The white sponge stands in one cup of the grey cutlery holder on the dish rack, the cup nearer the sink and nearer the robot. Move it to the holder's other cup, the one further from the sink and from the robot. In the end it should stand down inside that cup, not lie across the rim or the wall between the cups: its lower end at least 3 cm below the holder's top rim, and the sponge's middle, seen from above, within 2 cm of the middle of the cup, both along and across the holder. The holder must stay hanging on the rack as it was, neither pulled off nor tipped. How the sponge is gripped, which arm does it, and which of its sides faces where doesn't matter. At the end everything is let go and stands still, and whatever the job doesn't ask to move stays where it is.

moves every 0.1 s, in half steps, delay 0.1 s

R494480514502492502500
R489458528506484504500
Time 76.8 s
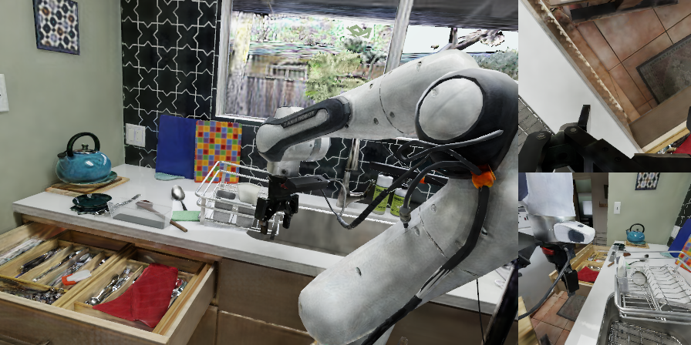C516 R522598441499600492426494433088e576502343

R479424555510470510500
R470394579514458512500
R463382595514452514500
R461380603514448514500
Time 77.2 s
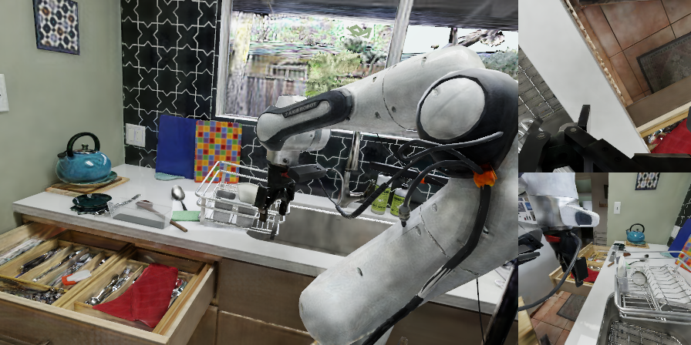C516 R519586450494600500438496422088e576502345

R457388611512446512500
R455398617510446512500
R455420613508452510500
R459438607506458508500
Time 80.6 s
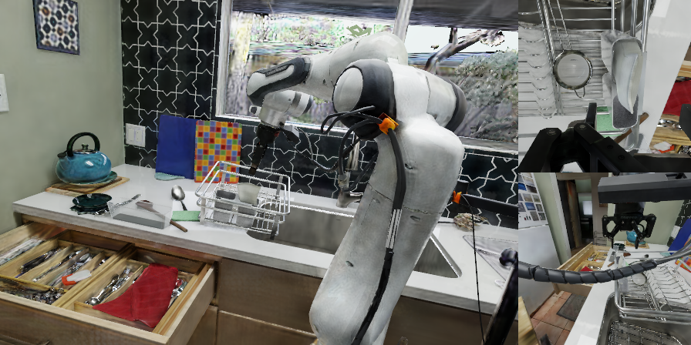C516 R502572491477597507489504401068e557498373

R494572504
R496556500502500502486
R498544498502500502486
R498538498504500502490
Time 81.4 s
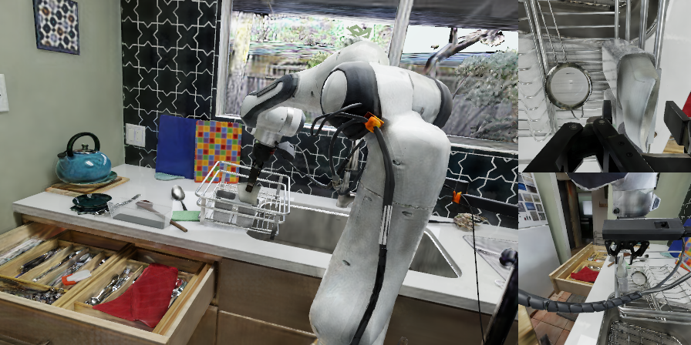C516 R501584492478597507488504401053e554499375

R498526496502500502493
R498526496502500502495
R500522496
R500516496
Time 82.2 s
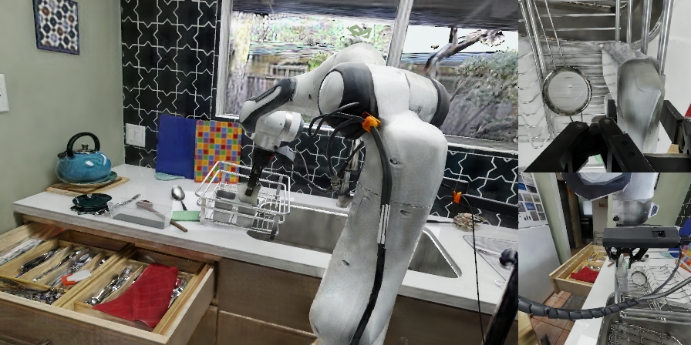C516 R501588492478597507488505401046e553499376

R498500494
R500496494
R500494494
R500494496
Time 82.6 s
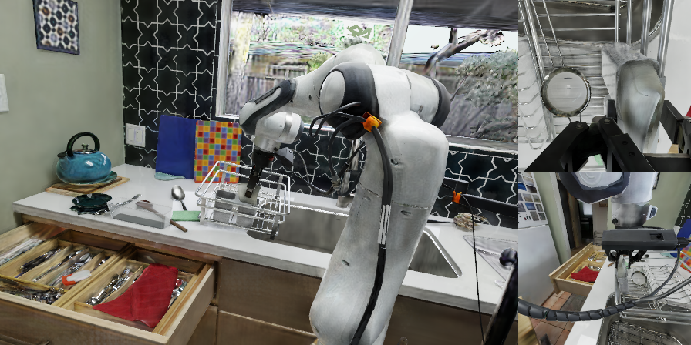C516 R501588492477597508488505401046e553499375

hold
hold
hold
hold
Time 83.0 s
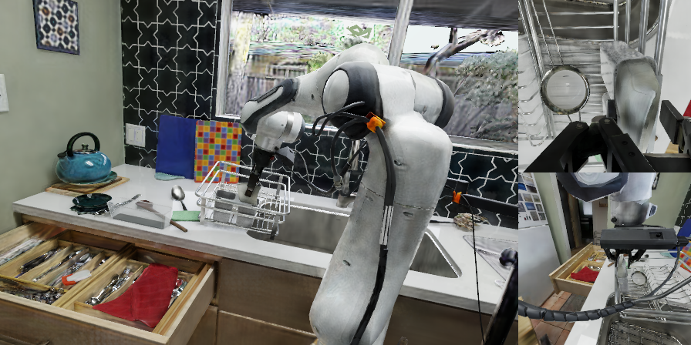C516 R501588491476597508488505401046e554498375

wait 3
R502502502500500500460
R502502502500500500460
R502502502500500500460
R502502502500500500468
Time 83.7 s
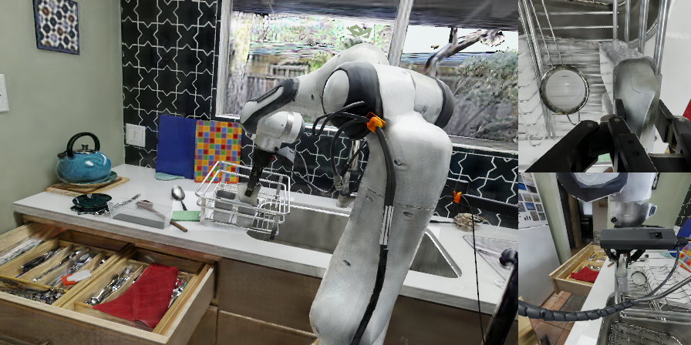C516 R501588491476597508488505401023e554498375

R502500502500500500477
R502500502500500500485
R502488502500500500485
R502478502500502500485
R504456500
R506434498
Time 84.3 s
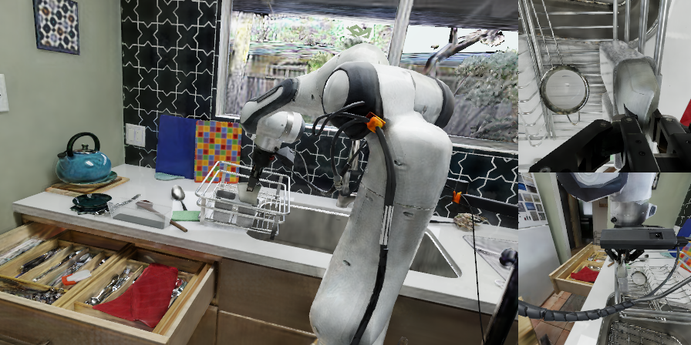C516 R501587492476597508488506401016e555498374

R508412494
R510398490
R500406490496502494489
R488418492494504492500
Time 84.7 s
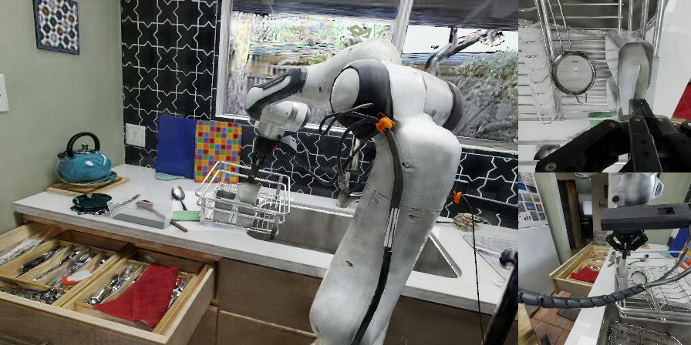C516 R501574492473596509490507401001e557498373

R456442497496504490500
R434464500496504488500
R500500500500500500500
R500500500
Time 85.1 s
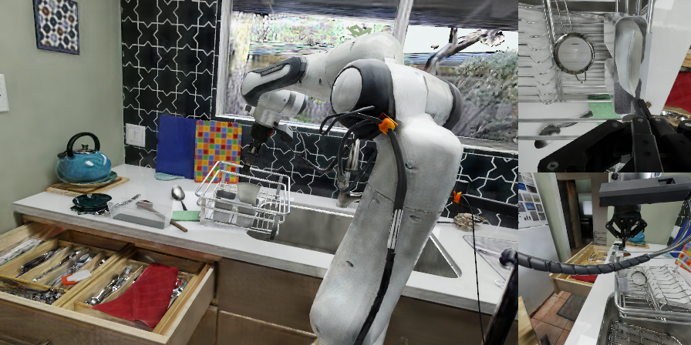C516 R494568491474596509491507401000e557498372

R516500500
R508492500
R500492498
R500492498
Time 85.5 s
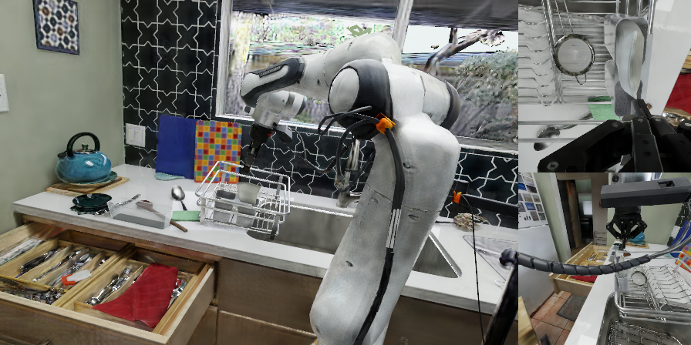C516 R496568492474596509490507401000e556498373

R500494498
R506498498500498500540
R514504500500498500540
R522526503498496498540
R528546503496494498538
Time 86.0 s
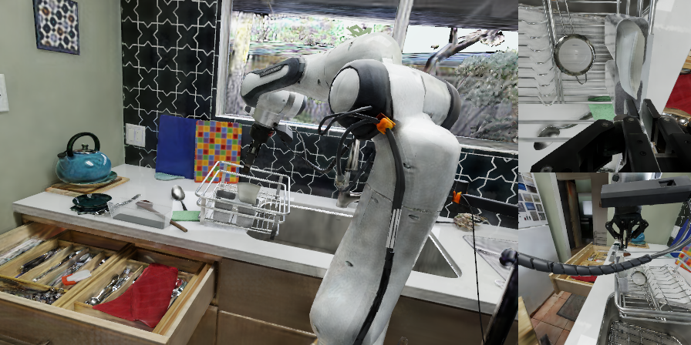C516 R497568492474596509491507401018e556498373

R524566503496496498529
R518574506498496498520
R510572508500498498511
R506556506
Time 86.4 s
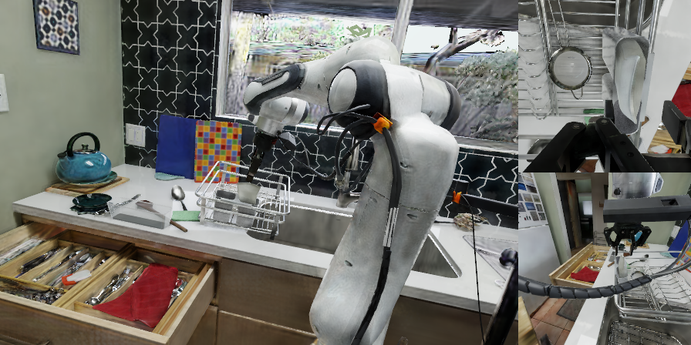C516 R501577492475597507494505400052e556498374

R502546506
R502538506
R502534506
R502530506
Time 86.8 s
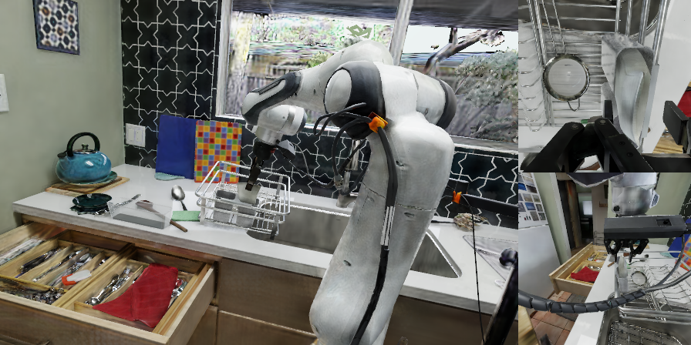C516 R501583491475597507494506400052e555498374

R502528506
R502524506
R502524506
R504524506
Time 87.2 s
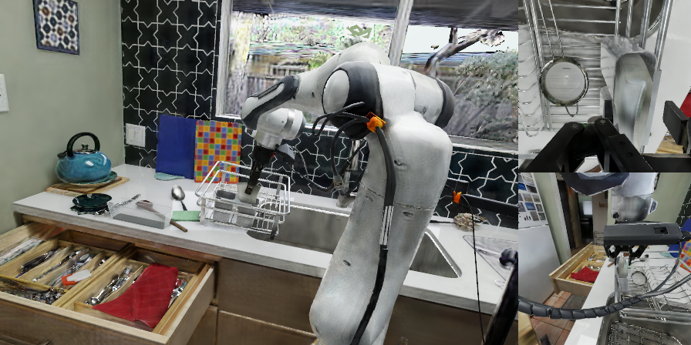C516 R501586491475597507494506400052e554498375

R504522506
R504518506
R502512508
R502510508
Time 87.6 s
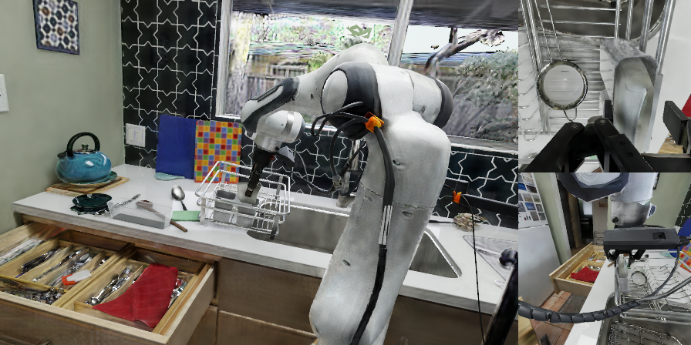C516 R501588491475597507494506400052e554499375

R502508508
R502508508
R502506506
R502506506
R502504504
hold
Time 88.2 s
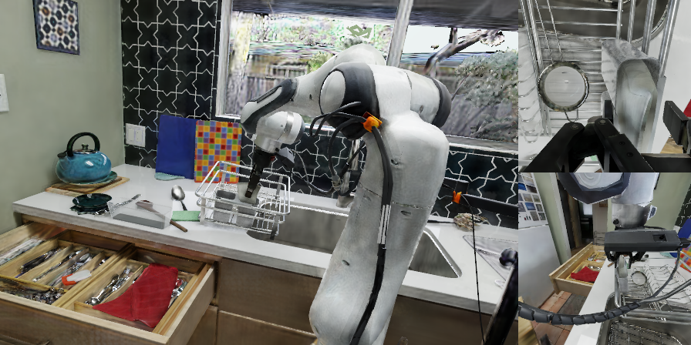C516 R501589492475597507494506400052e553499376

hold
hold
hold
hold
R500500500500500500460
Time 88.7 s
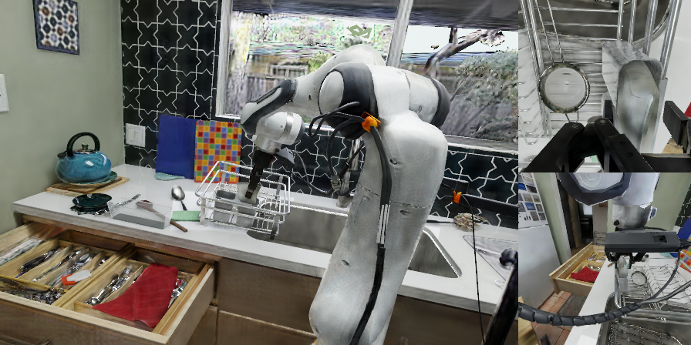C516 R501589492475597507494506400052e553499376

R500500502500500500460
R500502502500500500460
R500502502500500500462
R500502502500500500472
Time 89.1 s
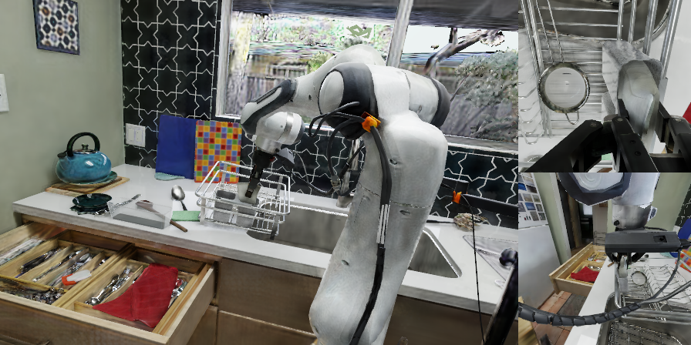C516 R501589492475597507494506400019e553499376

R500502500500500500481
R500502500500500500483
R500502500500500500483
R502490498500502500483
R502476496500504500490
R502476496
R502478496
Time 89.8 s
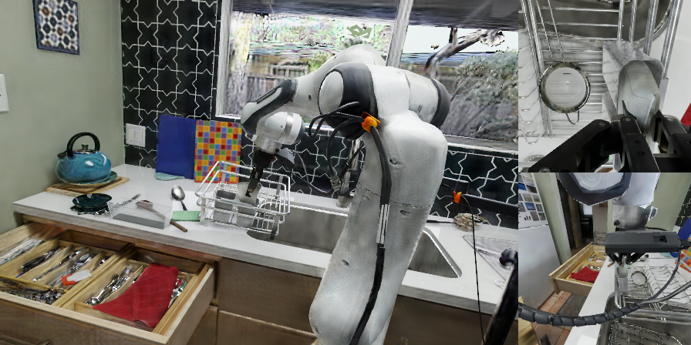C516 R501589493475597507494506400018e553499376

R502480494
R502484492
R502486492
R502486492
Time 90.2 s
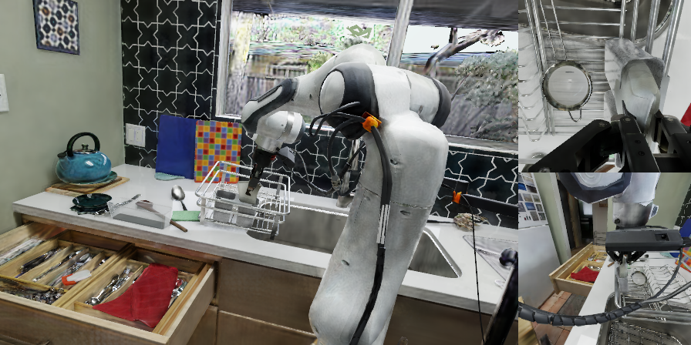C516 R501588493474596508493506400018e553499375

R502488492
R502490492
R500494490
R500498492
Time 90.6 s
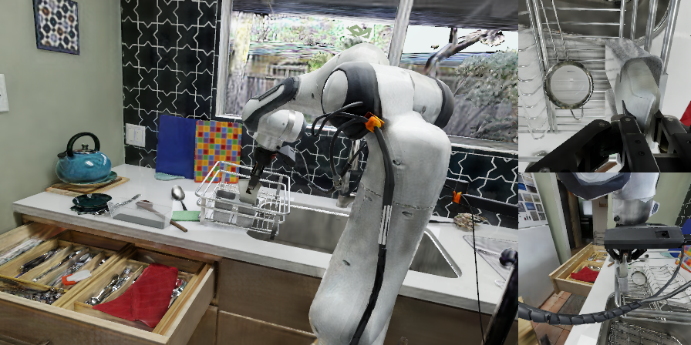C516 R501586493475596508492506401018e554498375

R498500494
hold
hold
hold
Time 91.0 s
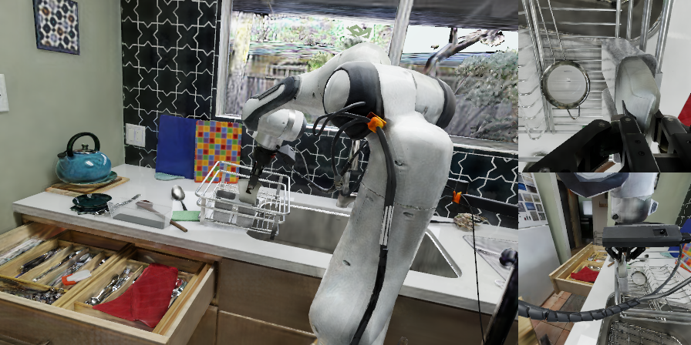C516 R501586492475597508492506400018e555498374

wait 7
R504484502500502498490
R506466500500504498490
R506436498500508500490
R504412496500508502490
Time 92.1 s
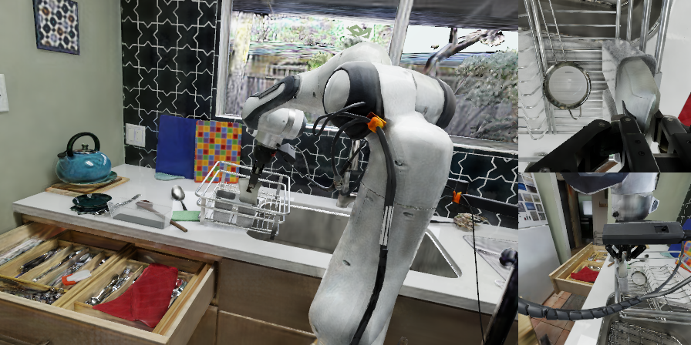C516 R502583492477597508491506401018e555498374

R492406494500506502490
R480408493500504500490
R452440497500502498490
R428468502498502494490
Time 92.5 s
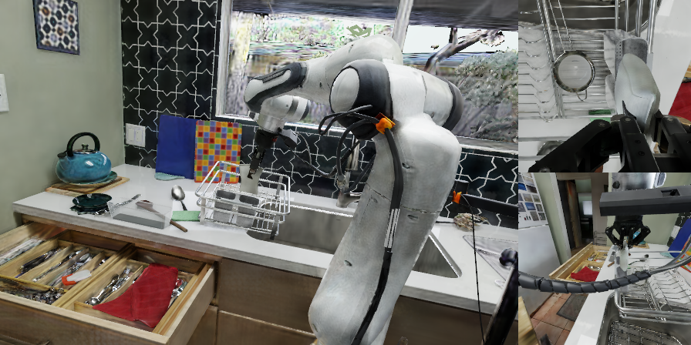C516 R500569491476597509488506401018e556498373

R418492506498500492490
R428506510498500492490
R436516514500500494490
R448520513
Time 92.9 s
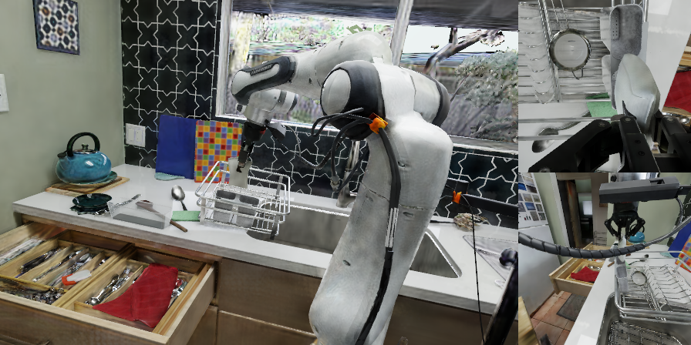C516 R490568491479597508488506401018e552498375

R454518511
R458514511500500500490
R460510511
R462508511
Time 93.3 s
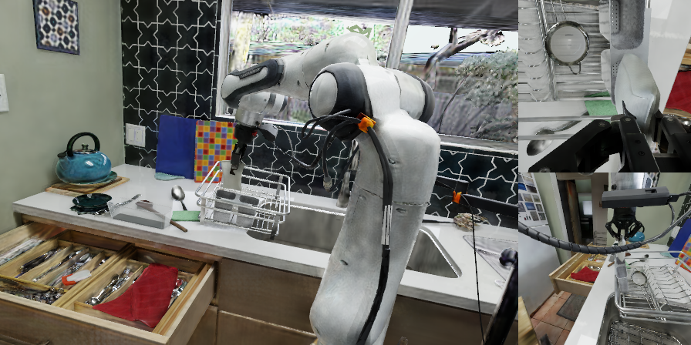C516 R486571491482598507489505401018e548499377

R462508509500502502490
R462508509
R462510509
R466508507
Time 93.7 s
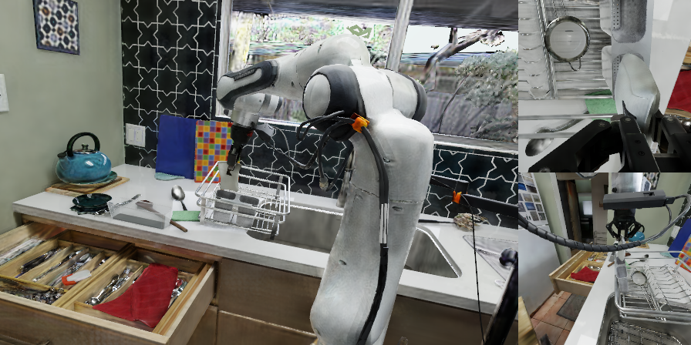C516 R483572492483598507488505401017e546499378

R470506507
R476502505
R478500505
R478500505
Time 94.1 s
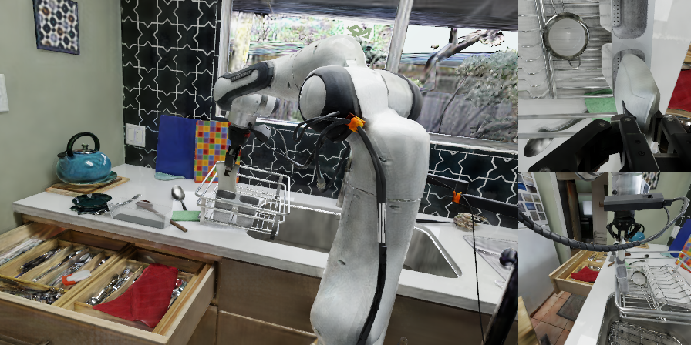C516 R482572492483598507488505401017e545500379

R480500505
R482502506
R488502508
R494502508
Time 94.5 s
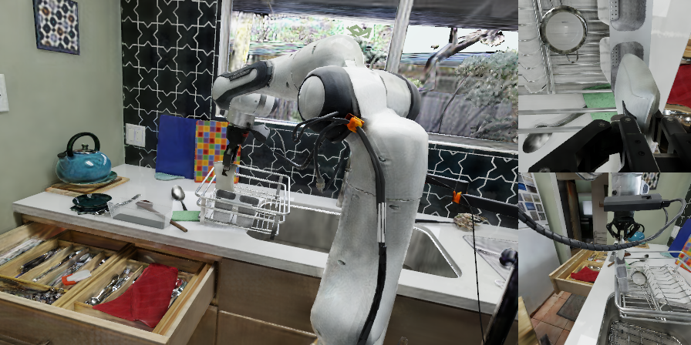C516 R479572492481598507488505401017e544500379

R500502506
R502500504
hold
hold
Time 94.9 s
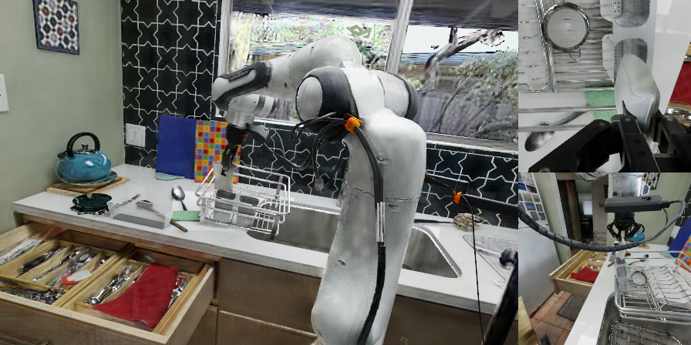C516 R479573493481598508487505401017e544500379

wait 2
R502506496500498492490
R504512496500498486490
R506526496500498484490
R506538498500500484490
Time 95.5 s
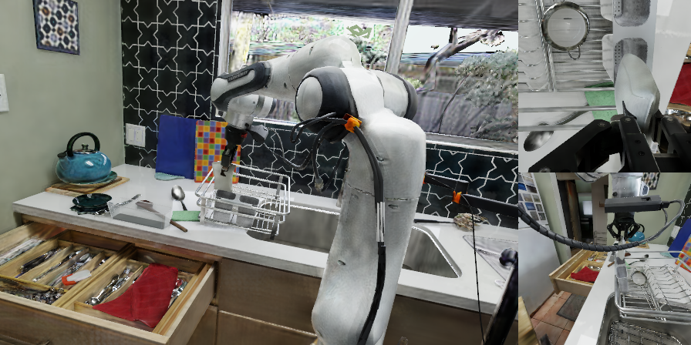C516 R479574493483598508489506401017e543500379

R508548500498502490490
R510552500500502494490
R510546500
R512556500500502498490
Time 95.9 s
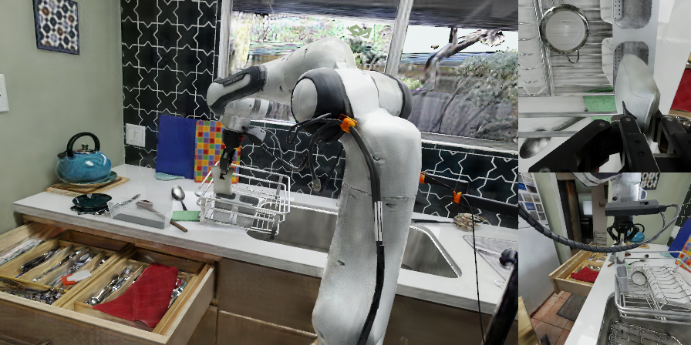C516 R478576493485599508489506401017e542501380

R514564498
R516570498498502500490
R518576494
R520576493
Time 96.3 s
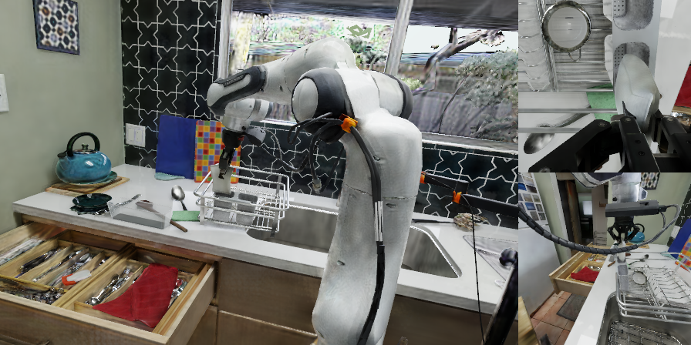C516 R477576494482598510488507401017e542500380

R522582491496498494490
R524588491494498494490
R524594489494498494490
R526596489494498492490
